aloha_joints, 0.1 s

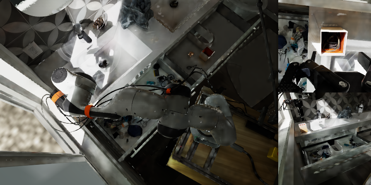R joints 38 39 -30 -73 19 107 112, 697 221 121, 0 0 -100, 98 -22 0, 83. Camera 266 345 1240, 14 -26 -95, -88 -48 0
[0.663, 0.681, -0.518, -1.267, 0.325, 1.865, 1.954, 0.98]

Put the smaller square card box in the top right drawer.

[0.665, 0.706, -0.515, -1.220, 0.325, 1.834, 1.979, 0.98]
